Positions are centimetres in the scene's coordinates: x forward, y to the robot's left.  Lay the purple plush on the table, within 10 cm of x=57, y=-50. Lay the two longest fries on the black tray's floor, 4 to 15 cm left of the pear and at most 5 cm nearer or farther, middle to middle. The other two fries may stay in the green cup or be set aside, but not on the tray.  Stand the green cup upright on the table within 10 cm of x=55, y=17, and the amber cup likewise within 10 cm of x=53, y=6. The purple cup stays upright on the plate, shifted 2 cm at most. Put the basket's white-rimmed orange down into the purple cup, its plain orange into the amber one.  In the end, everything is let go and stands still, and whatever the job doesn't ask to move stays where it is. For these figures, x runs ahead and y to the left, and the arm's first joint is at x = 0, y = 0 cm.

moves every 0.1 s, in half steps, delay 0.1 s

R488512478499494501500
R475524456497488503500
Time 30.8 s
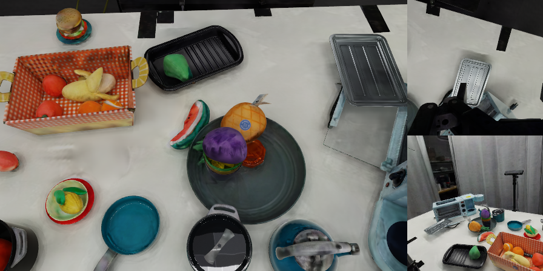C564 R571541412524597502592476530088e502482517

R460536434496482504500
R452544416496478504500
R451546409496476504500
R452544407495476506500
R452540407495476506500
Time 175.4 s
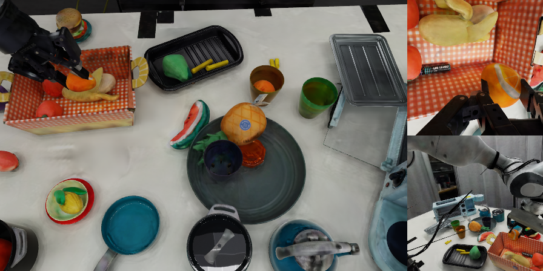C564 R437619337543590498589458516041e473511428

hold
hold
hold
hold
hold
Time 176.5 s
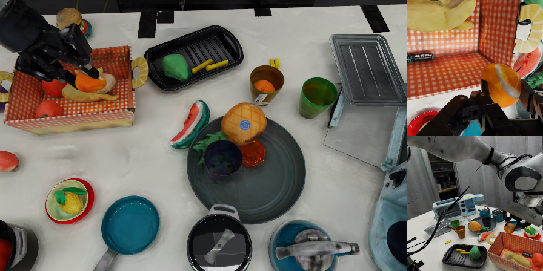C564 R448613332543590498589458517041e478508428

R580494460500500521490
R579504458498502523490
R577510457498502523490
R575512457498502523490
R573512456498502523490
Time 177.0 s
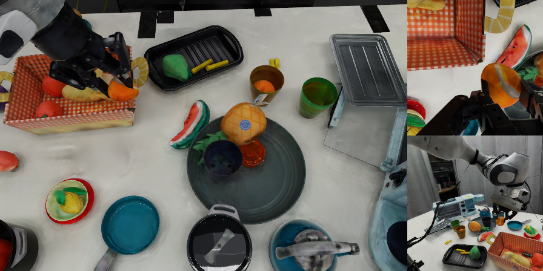C564 R465612325533594500593467517040e487504427

R573510456497502524490
R572508454497502524490
R573508453497502524490
R572508452497502521490
R572508452497502521490
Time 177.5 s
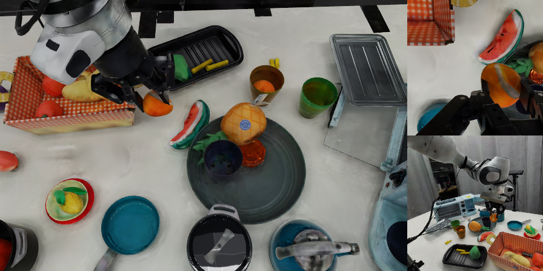C564 R481613318521598501596479518040e496504425

R569510449495502523490
R567510445497502524490
R567512439497502524490
R568516435497500524490
R568526429495500523490
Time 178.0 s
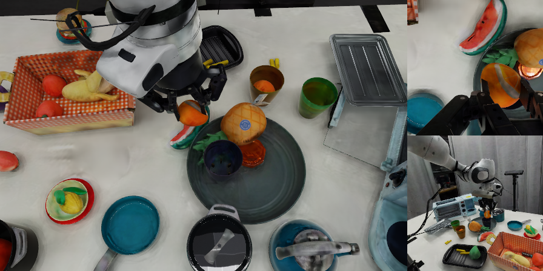C564 R497612313510600502598490518040e504505423

R566536428495500523490
R555556431495500517490
R543570439495502512490
R522564447495502506490
R504564455495502506490
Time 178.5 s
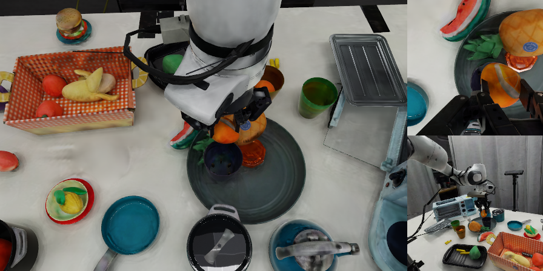C564 R509619307502600503598497518040e511511419

R494560459493500505490
R496556463493500505490
R496544466494500503490
R497538468494500503490
R497534468494500503490
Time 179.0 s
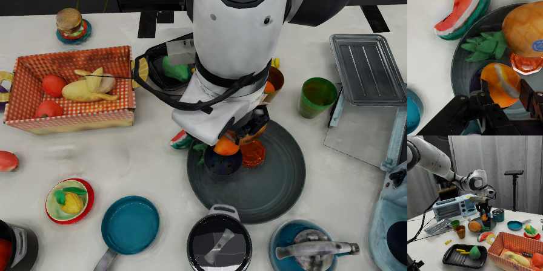C564 R509627306501600503598498518040e511515416

R499534469494500503490
R499534469494500503490
R499536469494500503490
R499536469493500502490
R500536470493500502490
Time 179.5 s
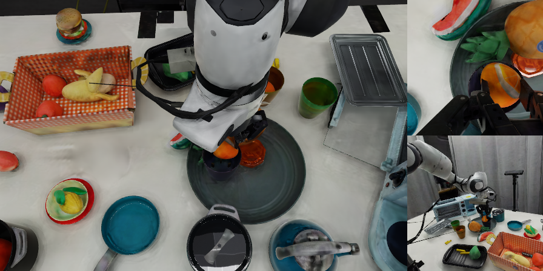C564 R509631306501600503598498518040e511517415

R499528472493500502490
R500522473493500502490
R500516473493500502490
R500514473494500503490
R500514473494500503514
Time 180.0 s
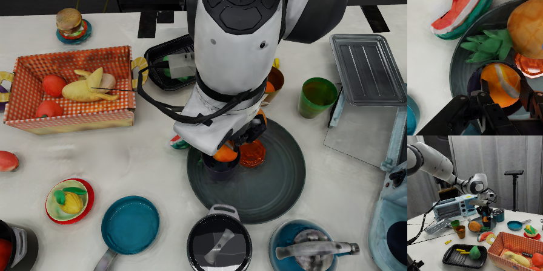C564 R509632305501600503598499518040e511519414

R500514473494500503512
R499514477496500502512
R499512483496500502506
R501508490
R501502496
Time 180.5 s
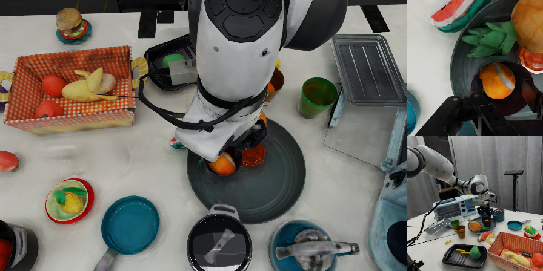C564 R508634302500600500598500518052e512521413

hold
R501496501
R500496503
R502498504
R502498504
R502498504
R502498504
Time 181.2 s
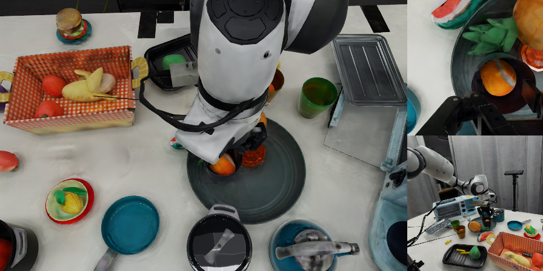C564 R508634302500600500598500518052e512521413

R502498504
R502498504
R502498504
R500498506
R500498506
R500498506
R500498506
R500498506
R500498506
R500498503
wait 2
R500472503
R500446503
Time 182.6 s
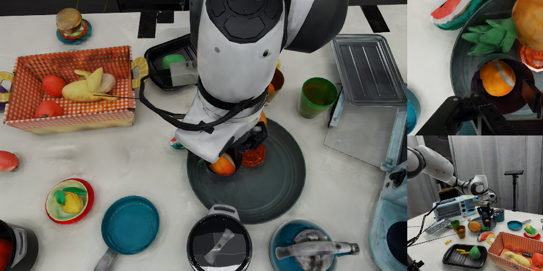C564 R509634302500600500598500518052e512520413

R500420506
R500404511
R498400526
R497404538
R495412553506500503536
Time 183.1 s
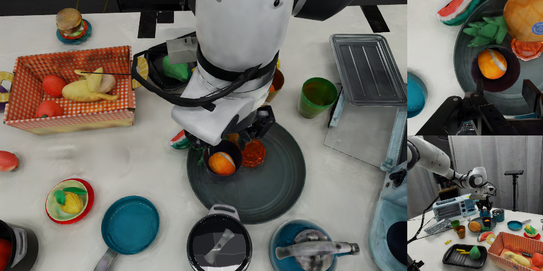C564 R509618302501600498598499517052e512512418

R494418565506500503536
R495420571504498504534
R493422575504498504525
R491444560504498504516
R491468543503498506508
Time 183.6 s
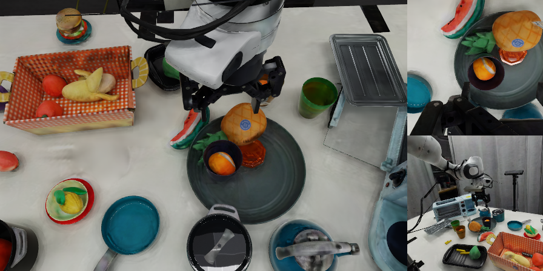C564 R510603311503600499599497517088e512502426

R488488525505498507500
R489502512505498507500
R490506505503498508500
R489504500502498507500
R490500499502498507500
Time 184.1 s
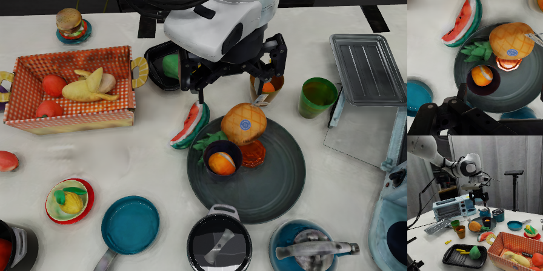C564 R509602315502600500598498518088e512498430

R494500497
R496500496
R498498496
R500498494
R500498494
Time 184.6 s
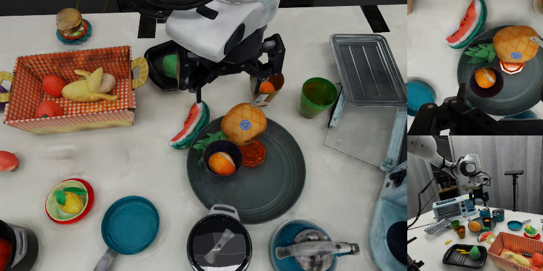C564 R508602315500600500598500519088e512498430

R501498493
R501500493
R501502496
R501504496
R500504497
R500504497
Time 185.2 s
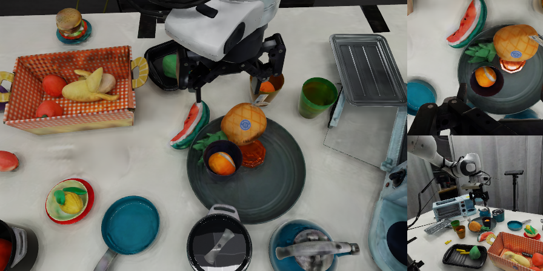C564 R508601315500600500598500518088e512498429

hold
hold
hold
hold
hold
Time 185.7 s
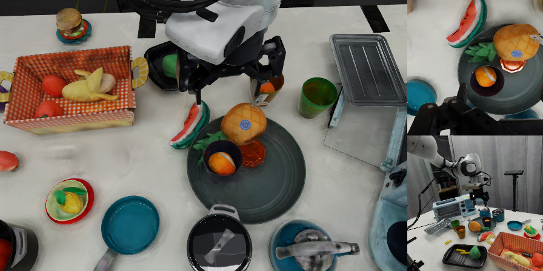C564 R508602314499600500598500518088e512499429

hold
hold
hold
hold
hold
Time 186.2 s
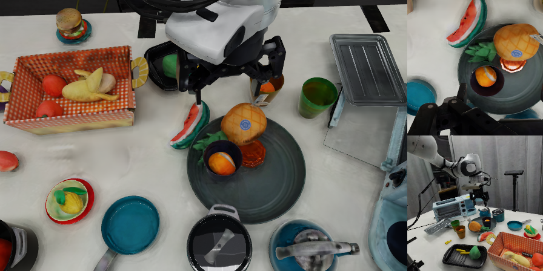C564 R508602314499600500598500518088e512499429

hold
hold
hold
hold
hold
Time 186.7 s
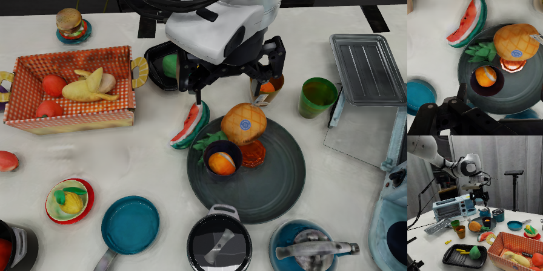C564 R508602314499600500598500518088e512499429

done
